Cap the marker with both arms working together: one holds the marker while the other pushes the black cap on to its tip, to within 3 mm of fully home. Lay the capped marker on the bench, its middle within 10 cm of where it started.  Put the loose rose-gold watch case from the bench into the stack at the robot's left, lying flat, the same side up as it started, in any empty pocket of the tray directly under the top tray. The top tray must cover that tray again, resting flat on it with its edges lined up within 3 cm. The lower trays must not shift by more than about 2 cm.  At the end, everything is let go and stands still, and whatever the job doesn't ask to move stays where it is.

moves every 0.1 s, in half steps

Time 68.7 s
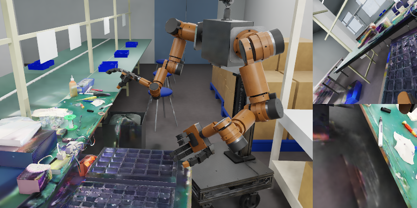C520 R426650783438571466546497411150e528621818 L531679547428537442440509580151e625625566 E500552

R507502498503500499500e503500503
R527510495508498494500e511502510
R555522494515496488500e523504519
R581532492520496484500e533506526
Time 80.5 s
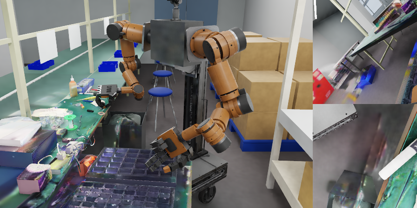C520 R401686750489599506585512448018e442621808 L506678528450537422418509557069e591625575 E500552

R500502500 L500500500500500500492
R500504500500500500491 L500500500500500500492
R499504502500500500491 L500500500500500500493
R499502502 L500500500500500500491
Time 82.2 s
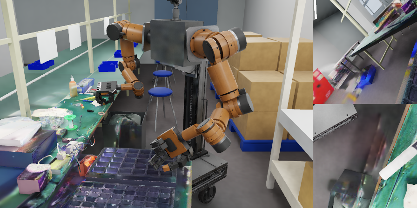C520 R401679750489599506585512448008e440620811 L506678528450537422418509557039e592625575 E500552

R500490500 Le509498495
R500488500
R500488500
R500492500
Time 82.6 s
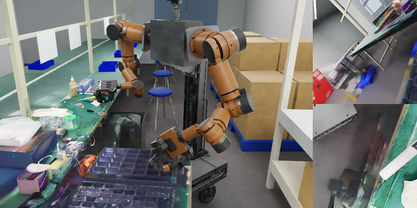C520 R401677750489599506585512448008e439620812 L506679528450537422418509557039e592625574 E500552

R501492498
R501492498
R500494500
R500494500
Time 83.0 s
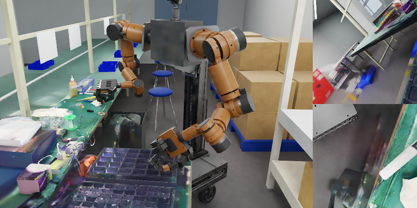C520 R401675750489599506585512448008e439620812 L506678528450537422418509557039e592624574 E500552

R500494500
R500494500
R500496500e510498507
R500496500e511498509
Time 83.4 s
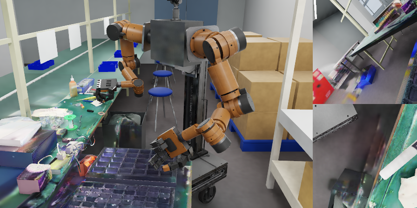C520 R401674750489599506585512449008e440620813 L506678528450537422418509557039e593624574 E500552

R502496501
R500496500
R500496500
R500496500
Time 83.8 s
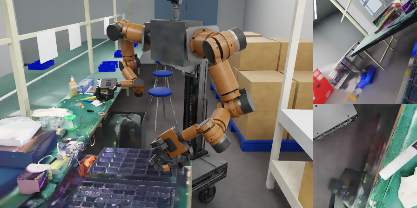C520 R401673750489599506585512448008e440619813 L506678528450537422418509557039e593624574 E500552

R500496500
R500496500
R500494500
R500494500
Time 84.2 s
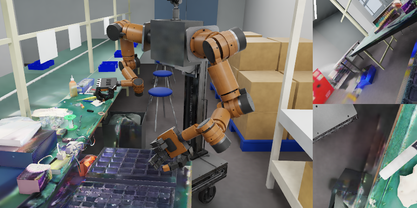C520 R401672750489599506585512448008e440619814 L506678528450537422418509557039e593624574 E500552

hold
hold
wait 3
R497494485496496502500e495502496
R490476447487486510500e484504485
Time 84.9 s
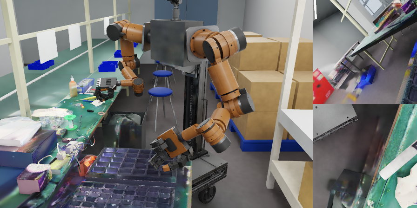C520 R401670747487599503586513451008e438620812 L506678528450537422418509557039e592624574 E500552

R484452399473474522500e470508470
R487426356461462531500e457510454
R501400329453450537500e446508443
R526378316449438544500e436504433
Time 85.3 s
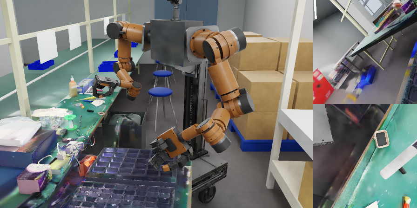C520 R401652713469588463594523476008e428621802 L506678528450537422418509557039e592624574 E500552

R560366317448428548500e429498425
R593366330451420551500e424490419
R620384360460414552500e421480416
R638418397469410557500e419468418
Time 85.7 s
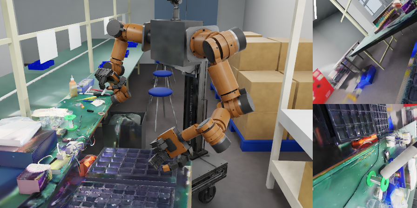C520 R424625679482555419579557522008e412618785 L506678528450537422418509557039e592624574 E500552

R635460427481412561500e422460417
R614502454494418561500e429452422
R583540478504426561500e434446429
R542566492510438559500e442444438
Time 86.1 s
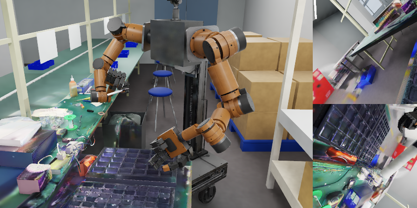C520 R447629671512552416521582554008e397608769 L506678528450537422418509557039e592624574 E500552

R506580499517448556500e452446448
R476576502519462550500e458448460
R459562501517474541500e467456467
R459546501514484528500e477468477
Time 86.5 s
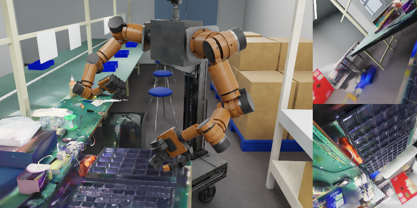C520 R443645672514568428478573565008e389598760 L506678528450537422418509557039e593624574 E500552

R473526499509492517500e487480487
R490508500502498507500e492492497
hold
hold
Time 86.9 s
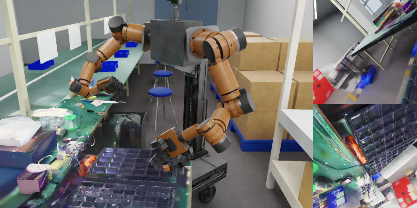C520 R441647672511571430472570566008e387596759 L506678528450537422418509557039e593624574 E500552

hold
hold
L493502502e497500500
L475506509498504503500e490500503
L450510519492510507500e481502505
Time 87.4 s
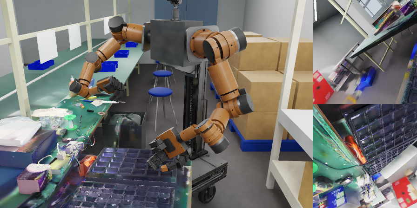C520 R441647672512571430472570566008e387596759 L502679529448535422419509558039e591625574 E500552

L427514532490512510500e470502510
L407514544489516511500e461500511
L389512558485522513500e454498510
L375508575478526516500e449496513
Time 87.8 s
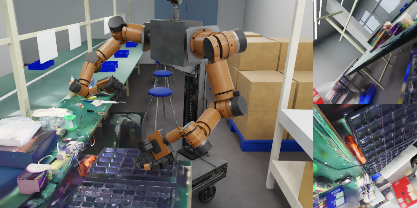C520 R441647672512571430472570566008e387596759 L481682540434520427428509568039e582624577 E500552

L367502592474532518500e445494515
L360494609468538521500e439490513
L360484624464540523500e438488515
L366474642459546524500e438484515
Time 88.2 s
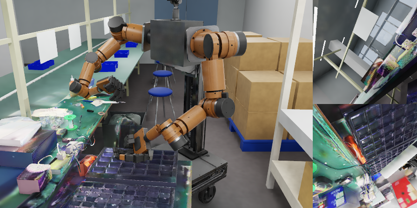C520 R441647672512571430472570566008e387596758 L450680564414489450449520583039e570622580 E500552

L376464652453550527500e438480515
L389456662451552530500e439478513
L404448671446554534500e440474512
L424446669442556536500e444472510
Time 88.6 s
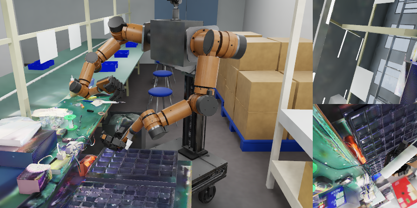C520 R441647672512571430472570566008e387596759 L427671600410456500476547585039e556617582 E500552

L445446665440556537500e446470511
L464448657442554539500e450470509
L479456644444554540500e452468506
L492462631445552538500e455468506
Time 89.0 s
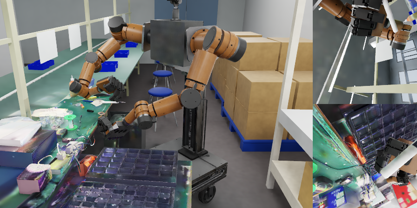C520 R441647672512571430472570566008e387596759 L420660634439445557489577562039e546611584 E500552

L502470611449544536500e464470505
L508478590453540534500e469474504
L512486573459536529500e472476504
L511490554469528524500e478480503
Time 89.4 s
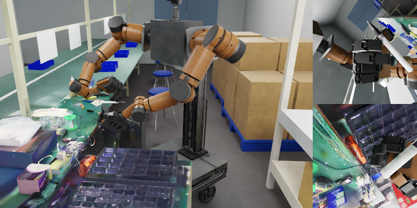C520 R441647672512571430472570566008e387596759 L422656653473460587483591537039e539605585 E500552

L509494537476518517500e484486501
L504496521488510509500e492492501
L501498508496504502500e496496502
hold
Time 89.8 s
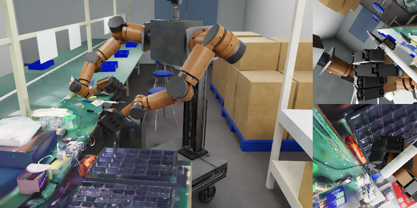C520 R441647672512571430472570566008e387596759 L423656657481466592480593531039e537603585 E500552

hold
hold
hold
R501500498 L499496507
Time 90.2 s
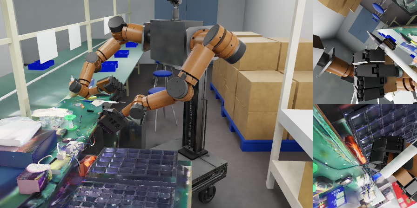C520 R441647672512571430472570566008e387596759 L423656657481466592480593530039e537603585 E500552

L501492516
L500490520
L497490520
L497490520
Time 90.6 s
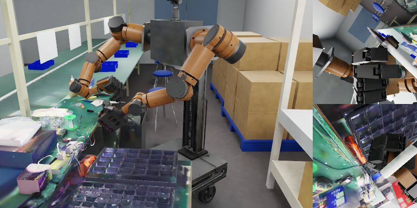C520 R441647672512571430472570566008e387596759 L423654661481466592480593530039e537604588 E500552

L497492520500502503500
L497492520
L497490520
L498490522
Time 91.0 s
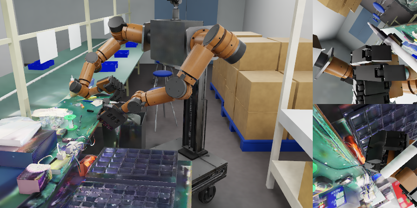C520 R441647672512571430472570566008e387596759 L422652665482466592479593531039e536603590 E500552

L498492522
L497492520
L497492520
L496494518
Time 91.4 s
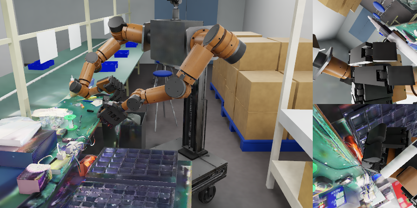C520 R441647672512571430472570566008e387596759 L422650670482466592479593531039e535603594 E500552

L497494513
L498498506500500500484
L498502503500500500484
L498502503
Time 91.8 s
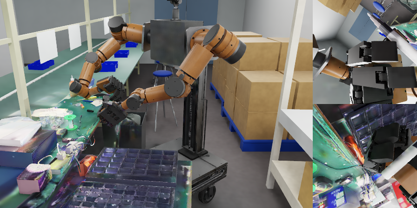C520 R441647672512571430472570566008e387596759 L421650671482466592479593531022e535602595 E500552

L499502502
L500502500500500500487
L500500500500500500488
hold
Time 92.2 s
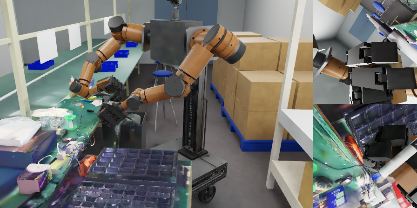C520 R441647672512571430472570566008e387596759 L421651671482466592479593531010e534602595 E500552

hold
hold
hold
hold
hold
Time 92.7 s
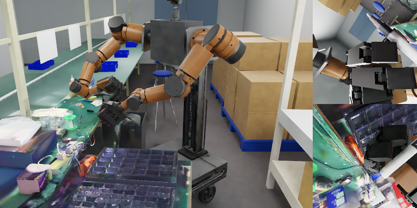C520 R441647672512571430472570566008e387596759 L421651671482466592479593531010e534602595 E500552

R502502501500500500531
R500502503500500500531
R498504503500500500509 Le492492494
R498504503 Le492492494
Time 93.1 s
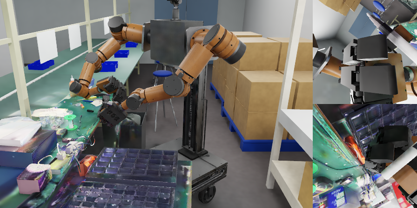C520 R441647672512571430472570566039e387596759 L421650671482465592479593531010e534601595 E500552

R498494509
R499486514
R495482516
R495482516
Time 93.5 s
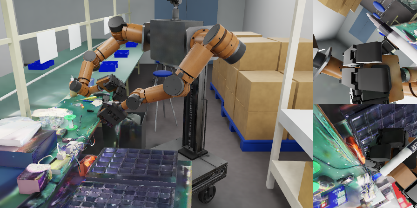C520 R440645675512571430472570566038e383593762 L421650671482466592479593531010e534601595 E500552

R497490510
R498492509
R497488510
R497490510
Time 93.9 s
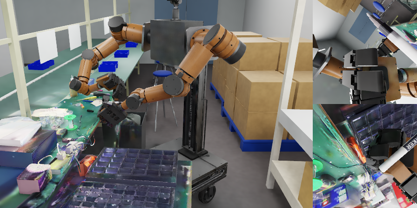C520 R440642678512571430472570566038e379591765 L421650671482466592479593531010e534601595 E500552

R498490509
R498490509
R498492509
R497492508
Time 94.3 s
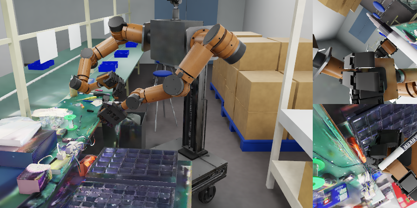C520 R440640679512571430472570566039e377590767 L421650671482466592479593531010e533601595 E500552

R498492506
R498494506
R498494506
R499494504
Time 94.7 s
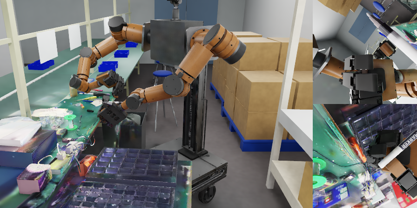C520 R439639681512571430472570566039e375588768 L421650671482466592479593531010e533601595 E500552

R499496504 Le494492495
R499496504 Le494492495
R500496503
R499496502
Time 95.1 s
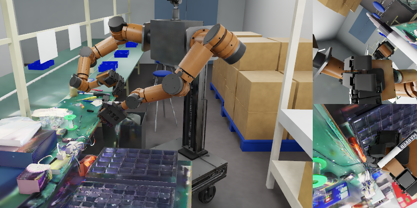C520 R439638682512571430472570566039e375588769 L421650671482466592479593531010e533600594 E500552

R498496503
R499498504
R500498503
R499496502
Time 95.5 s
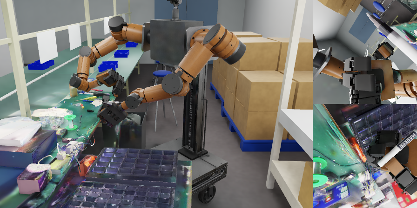C520 R439637682512571430472570566039e374587770 L421650671482466592479593531010e533600594 E500552

R498496503
R499496504
R500498503
R499498502
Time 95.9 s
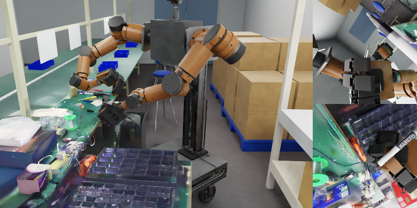C520 R439637683512571430472570566039e373586771 L421650671482466592479593531010e533600594 E500552

R498496503
R500496503
R500498500
hold
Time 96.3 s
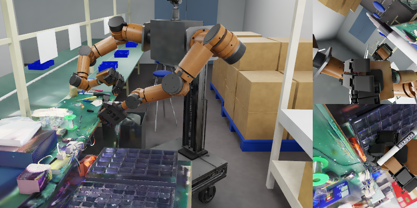C520 R439636683512571430472570566039e372586773 L421650671482466592479593531010e533600594 E500552

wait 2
R475518509508508499500e495500516
R415564535531526496500e482496559
R350612578555546492500e470486606
R313634625567558489500e470472632
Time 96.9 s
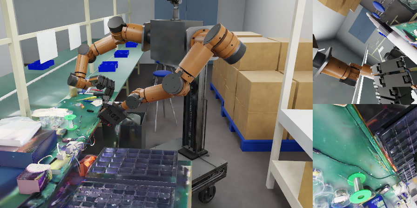C520 R415653695501588453495547588038e368583786 L421650671482466592479593531010e533600594 E500552

R311630660570560489500e476458634
R343600659557554492500e486452611
R405554611535534494500e495466568
R464520546514512498500e497486526
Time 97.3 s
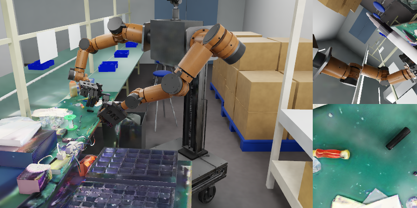C520 R388671723497599488528512595039e366576808 L421650672483466592479593531010e532600594 E500552

R494502508
hold
hold
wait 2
R493506502500500500495
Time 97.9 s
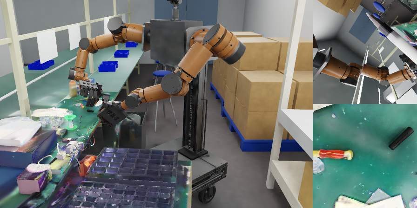C520 R387671724497599488528512595036e366576808 L421650672483466592479593531010e532600594 E500552

R488512506500500500495
R488516509
R488518509
R488518506
